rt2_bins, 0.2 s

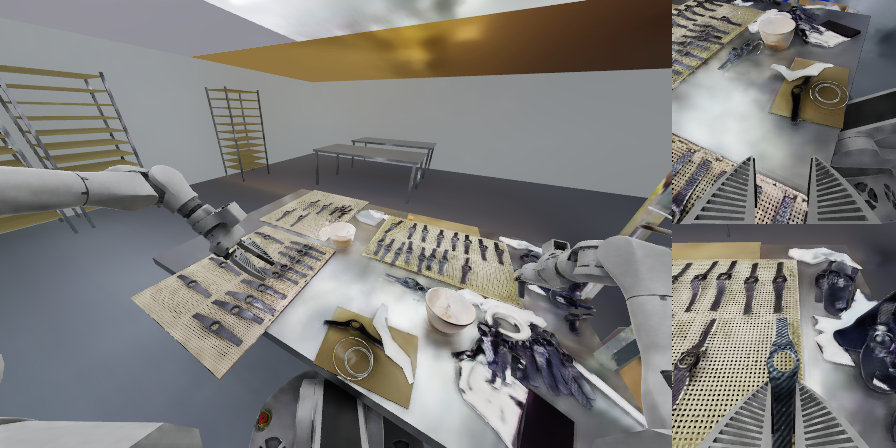R 431 -662 91, 59 -32 -74, -47 -88 0, 22. L 345 227 193, -5 -67 -74, -100 8 0, 57. Base. Camera -120 25 613, 87 -1 -49, 1 -100 3

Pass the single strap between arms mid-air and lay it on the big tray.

0 133 127 118 129 127 128 232 128 128 128 128 128 128 133 128 128 128
